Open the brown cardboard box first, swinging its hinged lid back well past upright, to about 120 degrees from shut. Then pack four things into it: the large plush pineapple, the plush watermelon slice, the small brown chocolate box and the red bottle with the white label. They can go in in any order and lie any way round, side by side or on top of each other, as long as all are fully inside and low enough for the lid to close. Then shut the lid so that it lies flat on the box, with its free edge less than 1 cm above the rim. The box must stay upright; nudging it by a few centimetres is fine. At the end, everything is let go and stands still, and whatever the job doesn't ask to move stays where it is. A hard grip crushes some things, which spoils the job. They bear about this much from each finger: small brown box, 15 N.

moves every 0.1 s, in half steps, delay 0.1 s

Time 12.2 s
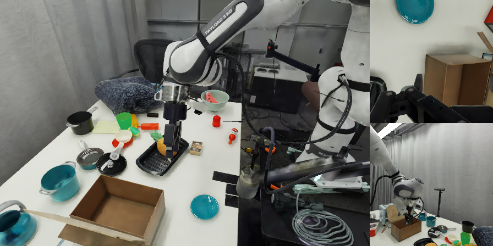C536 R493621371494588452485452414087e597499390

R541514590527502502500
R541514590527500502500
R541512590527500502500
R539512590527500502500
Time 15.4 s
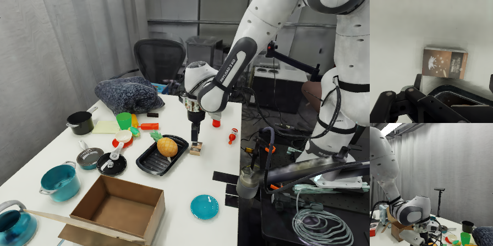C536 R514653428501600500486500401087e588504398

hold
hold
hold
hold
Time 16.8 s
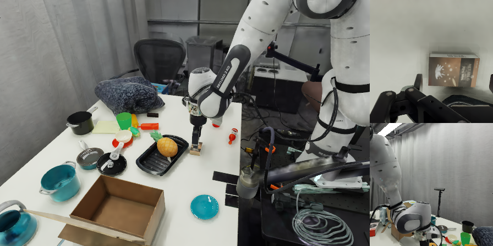C536 R517661430500600500480500402087e584507400

R490504499500506500500
R489500501500506500500
R489500501500506500500
R491514501
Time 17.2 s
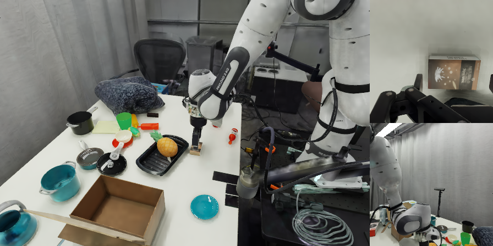C536 R516661430500600500478500402087e582508400

R494530500
R496542501
R497550503
R497540503
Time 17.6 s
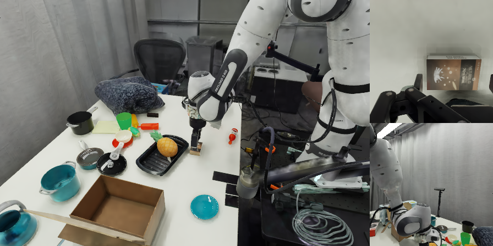C536 R516666430500600500476500403087e580510400

R497526503
R495512503
R495504503
R495502503
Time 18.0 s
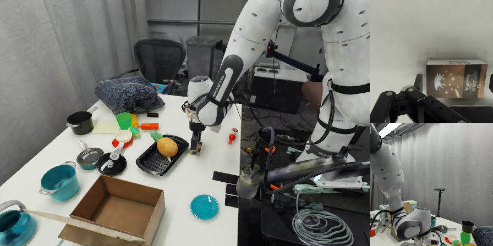C536 R516668430500600500476500403087e578512401

hold
R499502502500498500483
R499502502500498500483
R500502500500498500486
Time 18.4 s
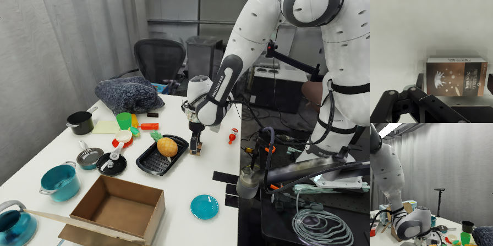C536 R515668430500600500476500403072e578512401

hold
hold
hold
hold
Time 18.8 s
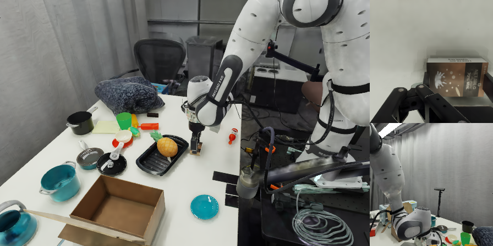C536 R515668430500600500477500403069e578512401

hold
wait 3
R502456501
R502414501
R502370501
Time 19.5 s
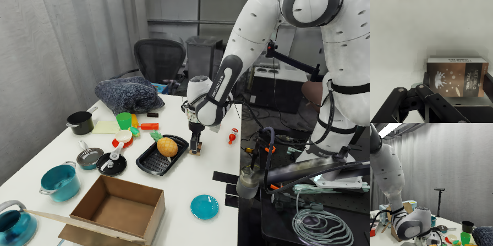C536 R514665431499600500477500403069e582509400

R511338497
R518348491
R525372487499504496500
R534420485500504494500
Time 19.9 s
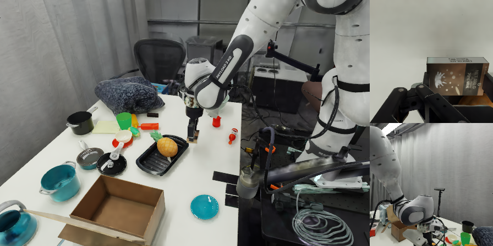C536 R511645432497600499479499402069e591503399

R538458487500504492500
R535482488500504492500
R533492489502504492500
R530492491502504492500
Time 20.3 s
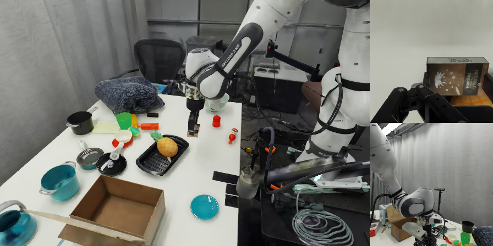C536 R512643431497600499479498402069e595500398

R528490492502504492500
R522488490502504494500
R514488494
R509490497
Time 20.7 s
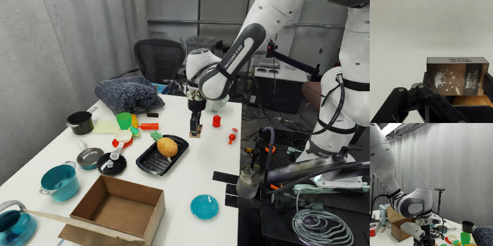C536 R515642430500600500477500403069e597500398

R504494499
hold
hold
R497504501
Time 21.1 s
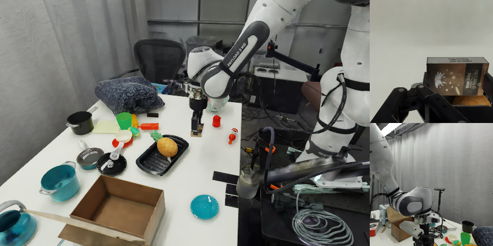C536 R516641430500600500477500403069e598499397

R497504501
R497504501
R497504501
R497504501
R497504501
R497504501
R497504501
R486490490500492500500
R475476478502482501500
R459462458503472503500
R448448444503464503500
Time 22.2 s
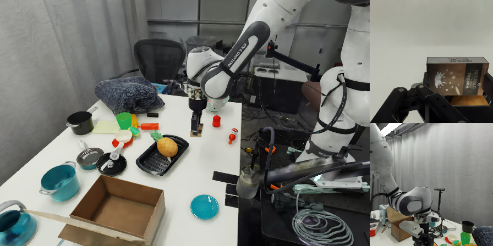C536 R514640428500600502482502402069e598499396

R441446434503460503500
R439448433505456504500
R437460432505456504500
R435472432505456504500
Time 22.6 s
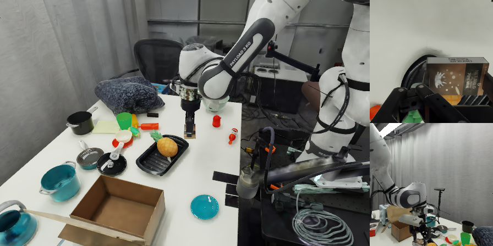C536 R504633416497600505504505400069e598499394

R435482432503456503500
R431490431504458501500
R429498432504458501500
R425502433506458502500
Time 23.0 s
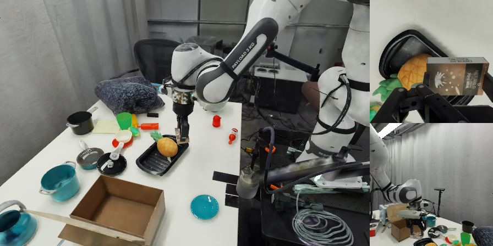C536 R496631406494600506521507402069e597499392

R423506432506456502500
R423506432506456502500
R421504431506456502500
R418504433506458502500
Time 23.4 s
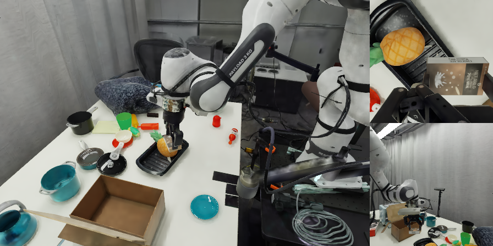C536 R487631396491599508540511409069e592502389

R419504431506458502500
R419504431506458502500
R419504429506458502500
R419504429506458502500
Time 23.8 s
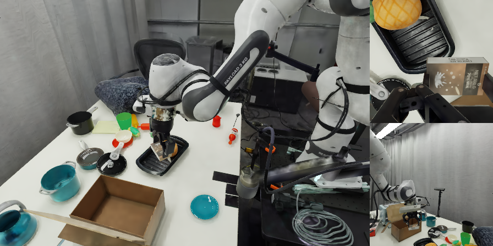C536 R476631384487599509558515420069e585506386

R419502429506456502500
R419502429506456500500
R419502429506458500500
R418504428506458502500
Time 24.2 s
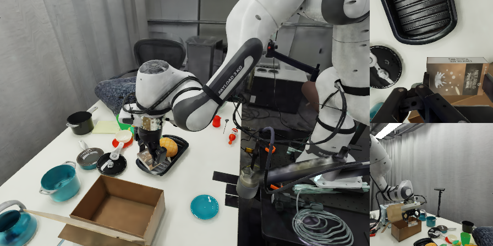C536 R467631373484598510573519434069e579510383

R418504426506458502500
R418504426506458502500
R417504424506458502500
R417504424504456501500
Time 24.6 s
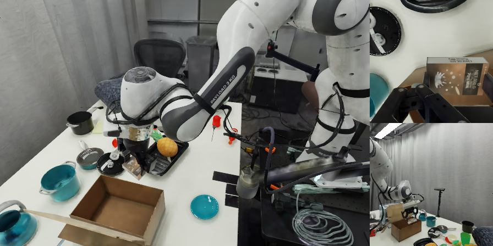C536 R458631363480598509583522448069e574515381

R416516428504458501500
R417528430504460501500
R428554448504468501500
R438578462503476499500
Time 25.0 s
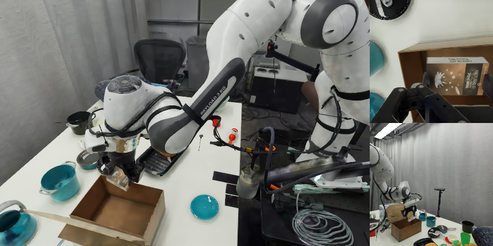C536 R449633354478597508590524465069e568522378

R449590476503482499500
R454596486500486500500
R459592491499490502500
R461584492496492505500
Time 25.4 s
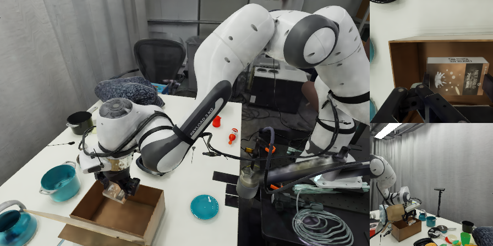C536 R446647352480598509593522470069e561531376

R462566494496494505500
R463554497496494507500
R465542499498496508500
R466534500498496508500
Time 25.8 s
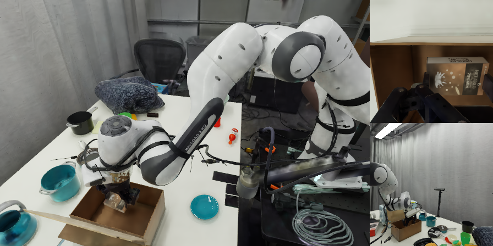C536 R444658352480598509593522471069e557538376

R469530499498496506500
R471524497496496505500
R471520497496496505500
R473520498496496505500
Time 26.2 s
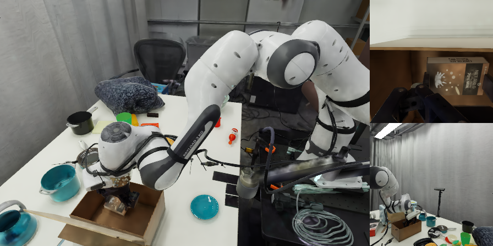C536 R444662352480598509593522471069e556542376

R473520498496496507500
R473520498496496507500
R475516499496496505500
R475510499498496506500
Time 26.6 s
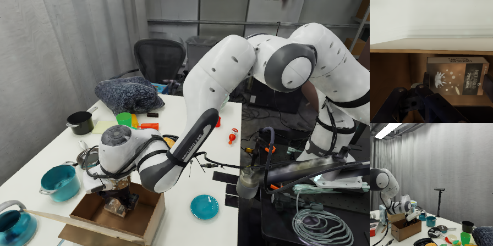C536 R443664352480598509593522471069e555543376

R475506499498496506500
R477502499498496506512
R480502498496496505512
R480502498496496505509
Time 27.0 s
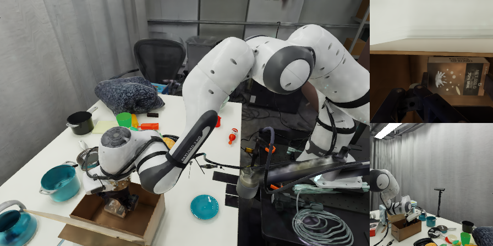C536 R442664352479597508593523471081e555544376

R482502498496496505500
R488502498
R494502500
hold
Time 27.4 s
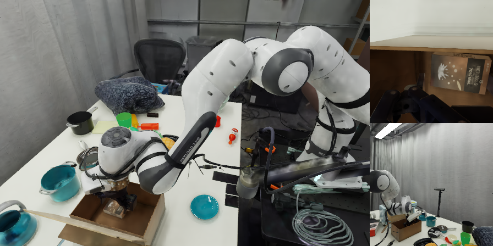C536 R440665352477597508593524472082e555545376

hold
hold
R503498497
R504500495
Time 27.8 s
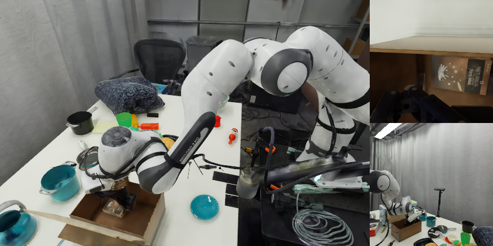C536 R440665352477597507593524472082e554545376

R504500495
R503500497
R503500497
R503500497
hold
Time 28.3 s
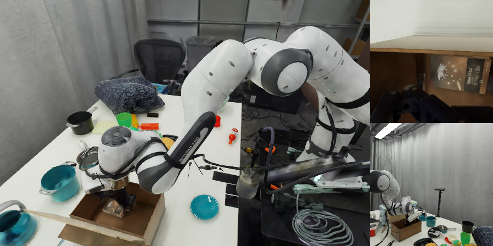C536 R440665352477597507593524472082e555545376

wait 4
R511456499
R518414495
R523368494
R533338496
